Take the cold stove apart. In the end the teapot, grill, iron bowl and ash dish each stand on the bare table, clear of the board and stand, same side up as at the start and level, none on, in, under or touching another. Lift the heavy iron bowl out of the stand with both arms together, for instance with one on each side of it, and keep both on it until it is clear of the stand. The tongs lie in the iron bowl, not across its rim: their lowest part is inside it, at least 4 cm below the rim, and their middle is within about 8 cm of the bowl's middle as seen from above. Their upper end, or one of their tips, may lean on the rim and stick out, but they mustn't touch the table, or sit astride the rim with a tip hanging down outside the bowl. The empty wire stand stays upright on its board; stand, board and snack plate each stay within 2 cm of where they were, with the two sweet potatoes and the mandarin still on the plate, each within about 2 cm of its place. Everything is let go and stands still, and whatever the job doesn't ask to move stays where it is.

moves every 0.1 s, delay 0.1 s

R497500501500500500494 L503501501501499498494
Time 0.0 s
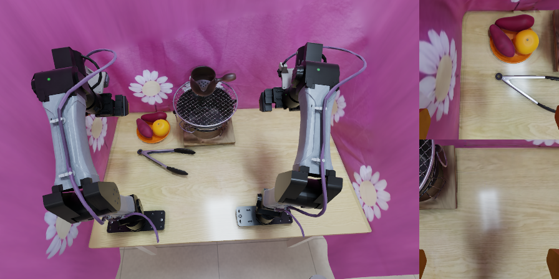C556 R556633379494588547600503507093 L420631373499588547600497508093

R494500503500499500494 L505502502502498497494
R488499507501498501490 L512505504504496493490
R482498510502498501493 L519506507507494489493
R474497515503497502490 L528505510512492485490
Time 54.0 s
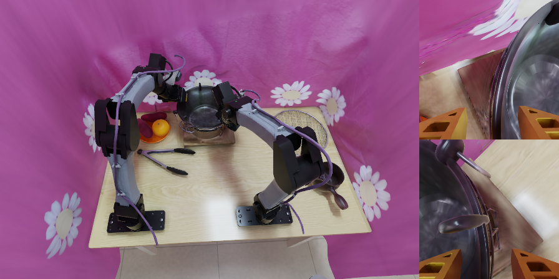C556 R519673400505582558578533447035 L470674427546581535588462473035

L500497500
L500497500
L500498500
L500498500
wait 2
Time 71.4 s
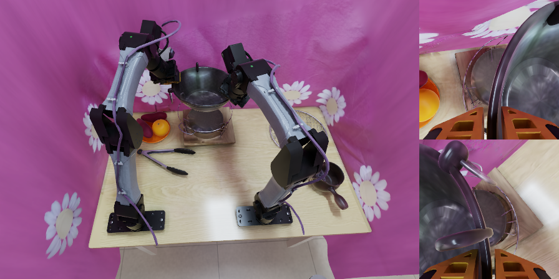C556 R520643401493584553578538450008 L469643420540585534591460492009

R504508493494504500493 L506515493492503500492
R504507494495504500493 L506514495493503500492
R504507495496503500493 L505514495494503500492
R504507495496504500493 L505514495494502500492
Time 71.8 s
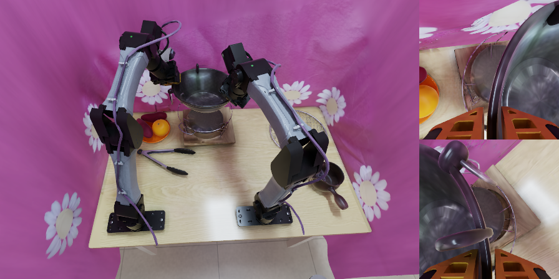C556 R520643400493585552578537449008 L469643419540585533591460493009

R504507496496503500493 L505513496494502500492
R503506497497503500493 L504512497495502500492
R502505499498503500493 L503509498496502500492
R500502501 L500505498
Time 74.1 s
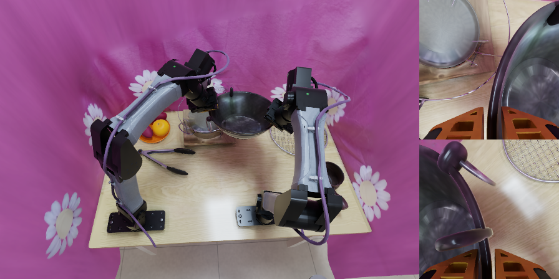C556 R555645374495588547581531450008 L504648390542586530590457499009

R517505484505490507493 L517500464503491503492
R516509485505490508493 L516504464504491504492
R514512486506489508493 L513506466504492504492
R511519488507489509492 L511513469505492504492
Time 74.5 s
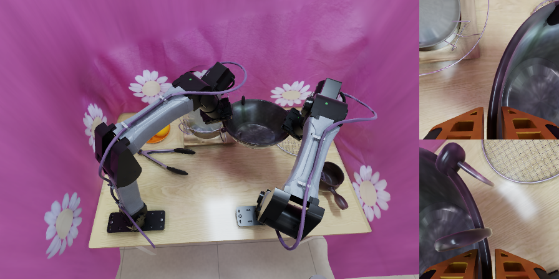C556 R568647364497588547582529451009 L516650378541586532590456503009

R507526491508489510492 L508519473506493504492
R504529495509489511492 L505522477507493504492
R502530500512489511492 L503523483509494504492
R501529504515490510492 L502522488511494503492
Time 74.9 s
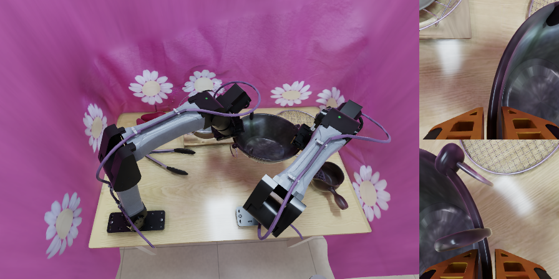C556 R575656356495590544582528451009 L523659370539587531590457505009

R500530507517490510492 L502523491512495503492
R499531508517491510492 L501524492512495503492
R498530510518491510492 L500524494512496503492
R497529511518492510492 L500524497513496503492
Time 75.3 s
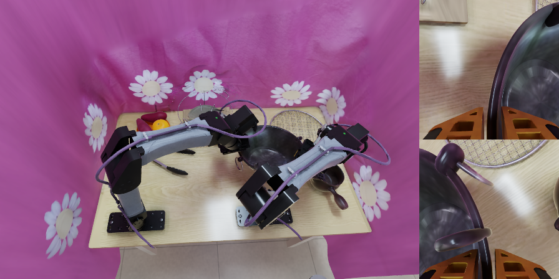C556 R580669350493589546583531453009 L528671364538586535591458505009

R495527513519492509492 L498523500513497503492
R494524516519492508492 L496522502512497503492
R493515519518493508492 L495514504511497502492
R492512520518493508492 L494512505511497502492
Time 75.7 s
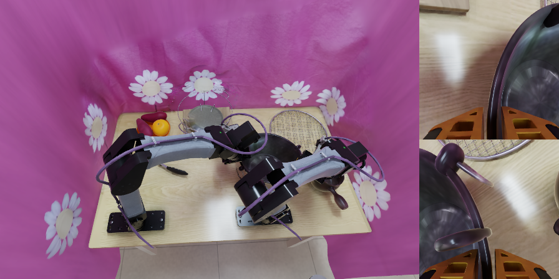C556 R581678348492587548583533454009 L529678361537585538591459504009

R492509520519493508492 L494510506511497502492
R491510519518493508492 L493510505511498503492
R490508518517493508492 L492508505509498503492
R489505518517493507492 L492507505509498503492
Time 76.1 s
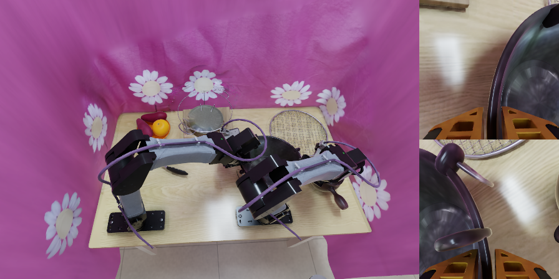C556 R582683348491586550583534456009 L530683360537583541591458504009

R489504519518494507492 L492506506509498503492
R489505519518494507492 L491506506509498503492
R489504519518494507492 L491505506509498503492
R489502519518494508492 L492504506509498503492
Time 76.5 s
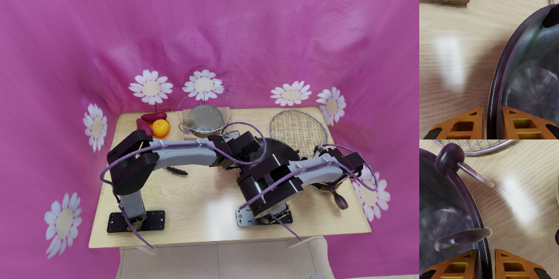C556 R582685347491586551583535456009 L530685360537583541591458503009

R489501519518493507492 L492504506510498502492
R489499520518493507492 L492502506509498502492
R488497520517493507492 L490500506509498502492
R487495520517494507492 L490498506508498503492
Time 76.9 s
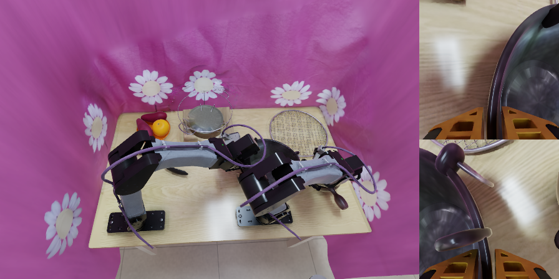C556 R583687347491585551583535456009 L531686360537583542591458502009

R487495520517494507492 L490498507508498503492
R487495520517494507492 L490498507508498503492
R487495520517494507492 L490498506508498503492
R487495520517494507492 L490498506508498503492
R487495520517494507492 L490498507508498503492
R487496522517494507492 L489499509508498503492
R486496524517494507492 L489499511508498503492
R485498529517494507492 L488501515508498503492
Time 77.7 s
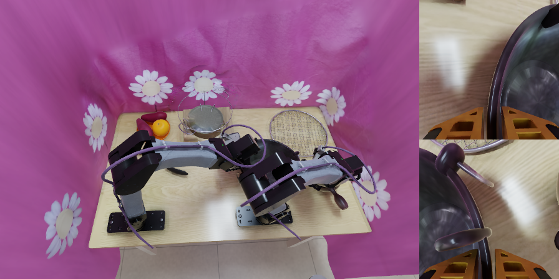C556 R583687347491585551583535456009 L531687360537583542591458502009

R484499533517494507493 L487503519508498503492
R485501532517494508493 L488505517508498503492
R485503528516495509493 L490507514507500503492
R487504522515495509493 L491508509507500503492
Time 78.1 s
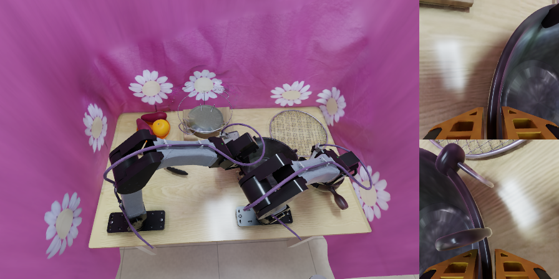C556 R583689350491585552584535458009 L530688362537582544591458503009

R487504519515495509493 L492508506507500503492
R487502518515495509493 L491507505507500503492
R488503516515495509493 L492508504507500503492
R489505513515495509493 L492510502507499503492
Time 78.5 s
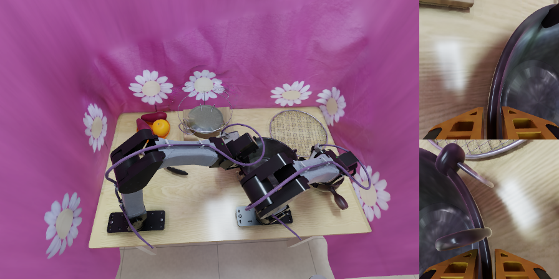C556 R583690350491585553584535458009 L530688362536582544591458503009

R489505513515495508493 L492510502507499502492
R489505512514495508493 L492511502506499502492
R489505512513495507493 L493512501505499502492
R489505512513495507493 L493512501504499502492
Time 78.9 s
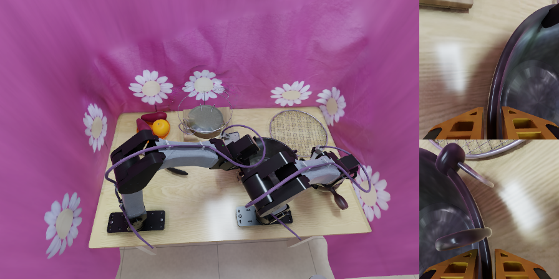C556 R583690350490583555583537459009 L530688362536581546591459502009

R489504513512495507493 L493512502504499502492
R489504513512495507493 L492512502504499501492
R489504513512495507493 L492512502504499501492
R489504513512495507493 L492512502504499501492
R489504513512496507493 L492512502504499501492
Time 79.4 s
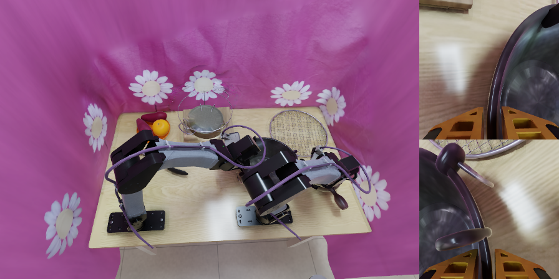C556 R583690350490583555583537460009 L530688362536581546591459502009

R489504513512496507493 L493511503503499502492
R489504513511496507493 L493511503503499502492
R489504513511496507493 L493511503503499502492
R489504513511496507493 L493511503503499503492
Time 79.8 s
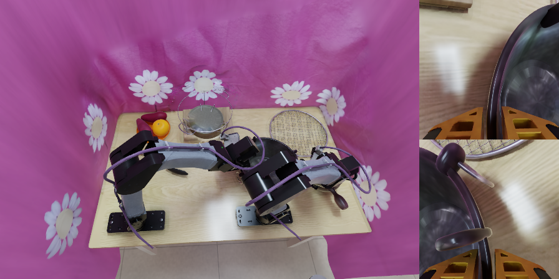C556 R583690350490583555584537460009 L530689362537580547590457501009

R489504513511497507493 L493511503502499503492
R489504513511497507493 L493511503502499503492
R490504512511497507493 L494510503502499503492
R491503511510497506493 L494509502502499503492
R492503509508497505514 L496507502502499502514
R494502507507498504500 L497505501501500502500
R493502506506498504517 L498504501501499502515
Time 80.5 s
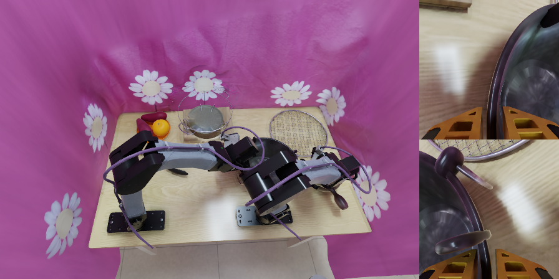C556 R584690350492582556584536459016 L530689361537580547591458500016

R484503504505495508505 L498503501
R482503500503494508508 L498502501500498500509
R480503498502494509506 L497501500500498500508
R479496494502494509500 L495494497
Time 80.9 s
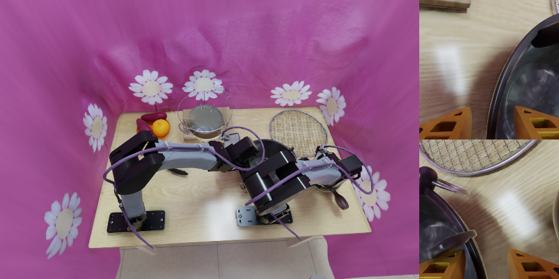C556 R588689351497581559584534458031 L530689361537580547591458499030

R477490489502493510500 L493487494
R476482483501492511500 L490477489
R458485479499489518500 L487468485
R439496478497486526500 L483465485499495501500
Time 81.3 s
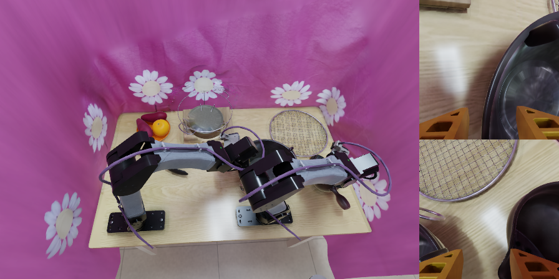C556 R600678350515577561586521453033 L529686360538580546591458498032

R428509483497485531500 L486475491499494501500
R424518489497484533500 L488486497499493501500
R424523495498484533500 L490495500500493501500
R427523496499486533500 L492497500500494501500
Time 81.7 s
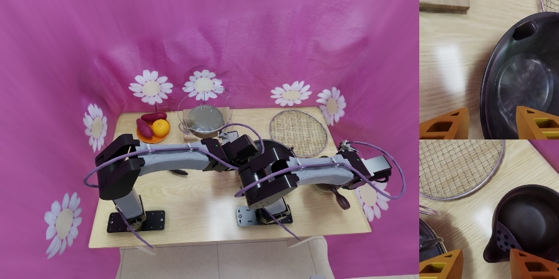C556 R601674345516579559587518453033 L527679356538581545591459497032

R430522497500487532500 L494496501500494500500
R432514493500487531500 L488488498500492500500
R434511493500488531500 L475486498497488501500
R437507494501489529500 L465485498495484502500
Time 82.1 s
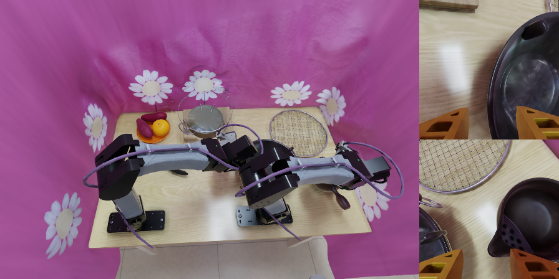C556 R599675344512580558587519455033 L525679356535582546592460501032

R437503501503488524500 L456489501493481503500
R437500506505487520500 L452496503492479504500
R431498511506485515500 L447502505491477506500
R425499515507483512500 L446505504490477507500
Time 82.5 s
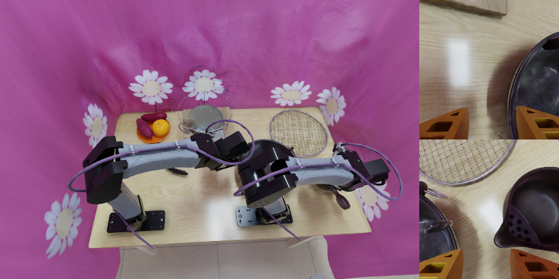C556 R596674344511581558589518458033 L514675356527585546591462517032

R429506511505485516500 L460507501492483506500
R431510509504486516500 L459508499492483506500
R433512510503486515500 L456508498491482506500
R428512512503484511500 L448508499490480506500
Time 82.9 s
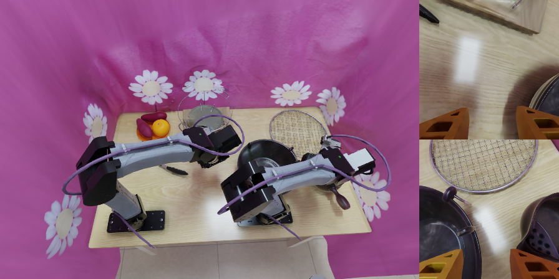C556 R588670349513576563595510469033 L503675358516588544588467535032

R430511511502484508500 L443509498488479507500
R436516507500486507500 L443512495487479507500
R442521503496487506500 L444515491485479508500
R448524500494489504500 L444516489484479508500
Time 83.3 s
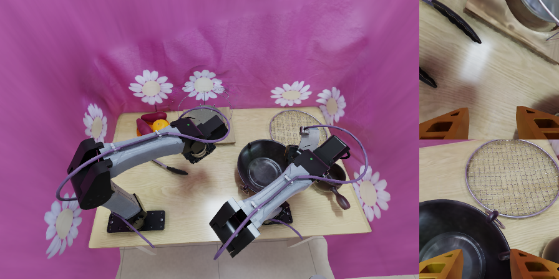C556 R574665358511566574599498487033 L489674361504591541579472554032

R453527498492490502500 L445515488484480507500
R458529497491491499500 L445514488484480507500
R464531496489493496500 L446513487484480507500
R468532497489493492500 L449516487485482506500
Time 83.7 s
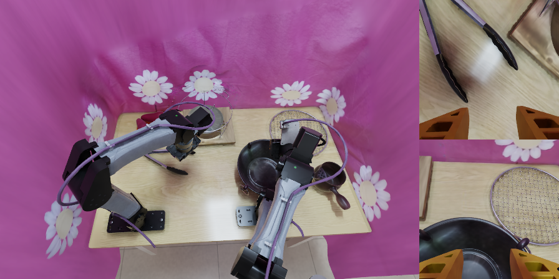C556 R561661365505558581599490501033 L474676363492595531567482572032

R471532498489494488500 L452520486486484506500
R476532498489494485495 L461526486488490504500
R482533497489496483495 L471528487490494503500
R491536495487498483500 L481525489492498501500
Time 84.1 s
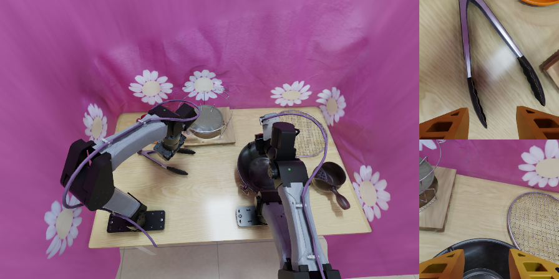C556 R547658371500551586597478513029 L459681363481596520554493584032

R495539494486498483500 L488521494495501500500
R497539492485497484500 L491519497497501499500
R496540491484496484500 L492518497497501499500
R496542489484495484500 L493516497497501499500
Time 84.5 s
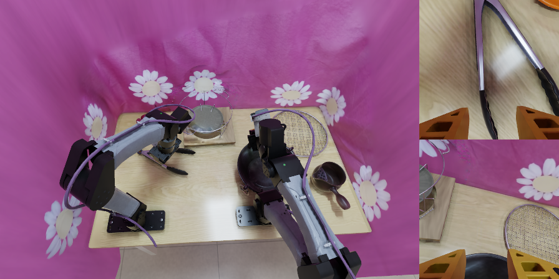C556 R545657374504547588595471511029 L456685363481596518553495584032

R496542488484495484500 L494515497497501499500
R499542486483495485500 L495513496497501499500
R499542486483495485500 L495514495497501499500
R498543486482494484500 L494514495497501499500
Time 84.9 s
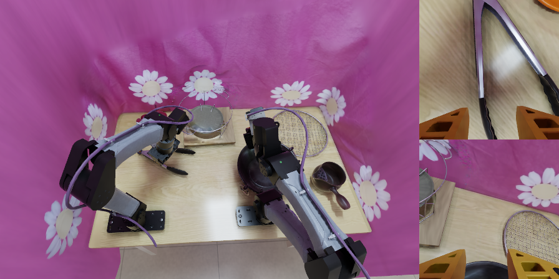C556 R543656376506545589594467511029 L455688364481596519553494584032

R497543486482493484500 L494514494497501499500
R499543485482493484500 L495511494497501499500
R502542484482494485500 L497509494497501499500
R503542483482494486500 L498508494497501499500
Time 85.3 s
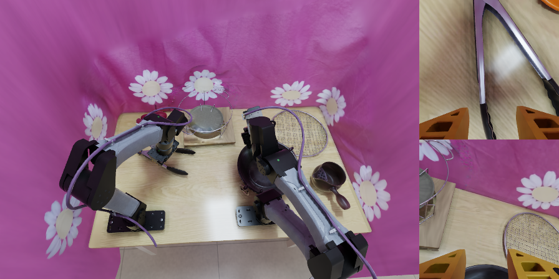C556 R541656377506545589593465512029 L454689364481596519554494584032

R503543483482494486500 L497508493496501500500
R503544483481494486500 L497508493496500500500
R503544482481494486500 L497508493496500500500
R503542482482494487500 L497507494496500500500
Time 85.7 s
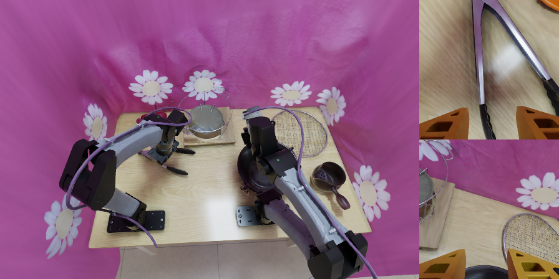C556 R541657377506545589592463512029 L454690364481596519554494584032

R504537483483496489500 L498504496
R504529484486497492500 L499503498
R504522486488498494500 L500502498
R504518488490499496500 L500502498
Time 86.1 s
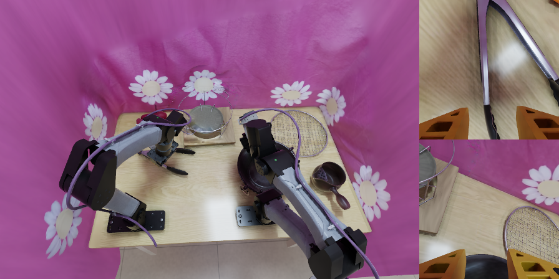C556 R541663375506551586589458519029 L453691363482597517554495584032

R503514490492499497500 L499502498
R502510493494500499500 L499502499
R501507495496500500500 L499501499
R500503498 L500501499
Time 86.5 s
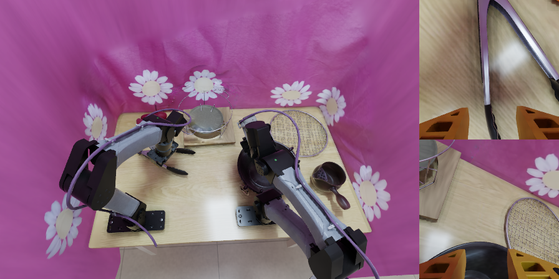C556 R542666373508557582587456522029 L453691363482597517554496584032

hold
hold
hold
R500498501
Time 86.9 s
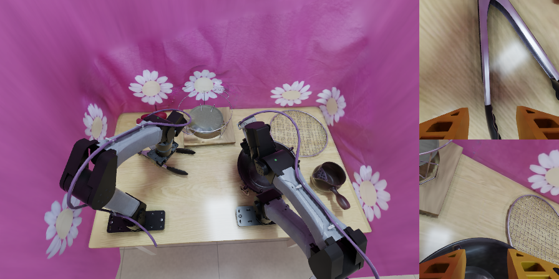C556 R542667372508558581587456523029 L453691362482597516554496584032

R500498501
R499498501
R499498501
R500498501
R500498501
R500498501
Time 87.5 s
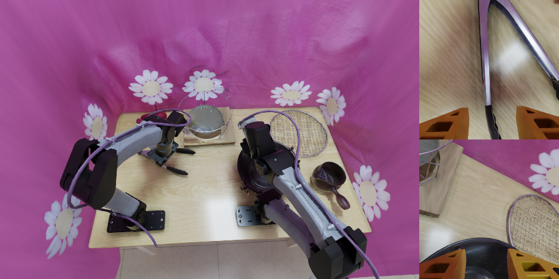C556 R542667372508559581587457523029 L453691362482597516554496584032

R499498501502499499500 L499503500
R498498501 L498506500
R496500502502498497500 L496515500
R493501502503496495500 L495523501501499500500
R492502503504495493500 L495528504
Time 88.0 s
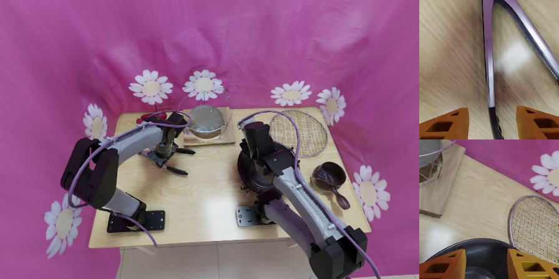C556 R541667372506558581587457525029 L452693361480597514554499584032

R494504505505496490500 L496527509503499498500
R495504506506496489500 L497524512505500498500
R495503506506496488500 L498522514505500498500
R496501506507496487500 L500521513505501498500
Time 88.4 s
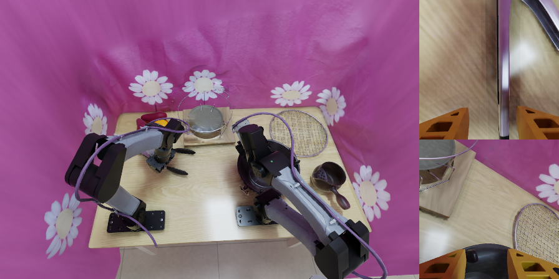C556 R537669372503557582583453530029 L450702360479597512552501585032

R495500507507496487500 L500519513505501498500
R496501507507496487500 L500515512505501498500
R496501507507496487500 L500511511505501498500
R496501506508496487500 L501506510504501498500
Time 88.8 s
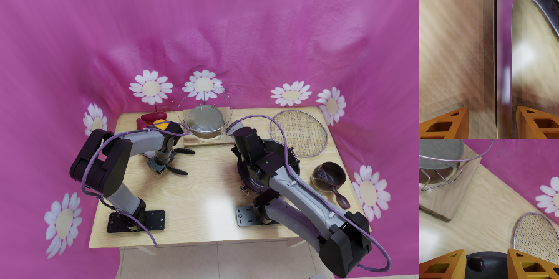C556 R534671373502554584576445534029 L449707362480597512552500586032

R495500506508496487500 L501504508503501498500
R495499506508496488500 L501502506503501499468
R495499507508496488500 L501502506503501499468
R495499507508496488500 L500497504502501499487
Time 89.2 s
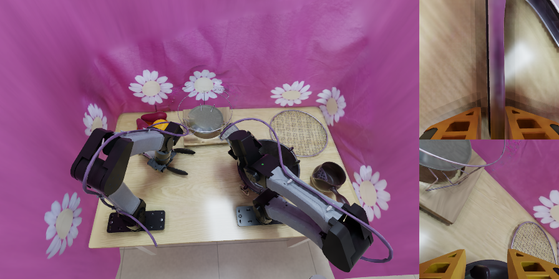C556 R531673374501551586568437537029 L449708363480597514552498585010

R494500506508496488500 L499493502502501499493
R494500506508496488500 L498482499502503499493
R494499506508496488500 L496472497502506499493
R495498506508496488500 L492462497502512499493
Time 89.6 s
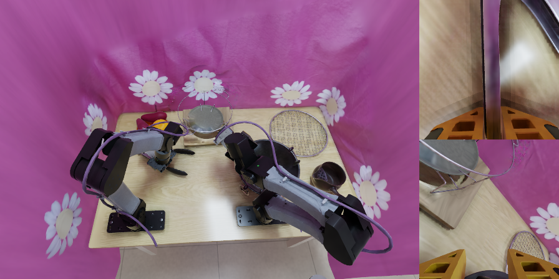C556 R527675375500548588560430539029 L449707362481597514553498585007

R494498506508496488500 L490458500502518499493
R494499505508496488500 L489457502502523499493
R494499505508496488500 L489458504502527499493
R493500505508495488500 L489458504502530499493
